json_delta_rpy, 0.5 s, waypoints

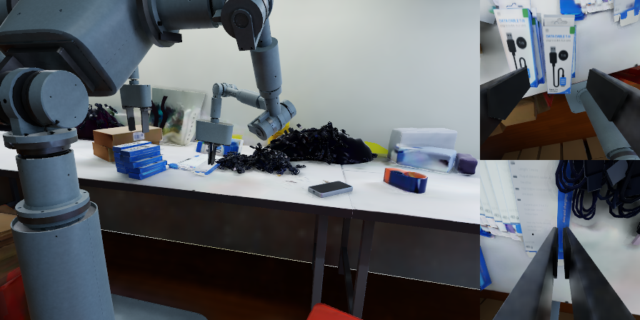R 478 -99 46, 1 12 -99, 3 -99 -12, 6. L 362 169 196, 1 0 -100, -33 -94 0, 80. Camera -647 -542 382, 93 26 -26, 27 -96 0

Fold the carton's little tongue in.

{"right": {"position": {"x": 4.1, "y": 7.4, "z": 25.6}, "rotation": {"roll": -0.3, "pitch": -0.3, "yaw": 0.0}, "grip": 0.22}, "left": {"position": {"x": 0.0, "y": -0.1, "z": 0.0}, "rotation": {"roll": -0.4, "pitch": 0.0, "yaw": 0.4}}}
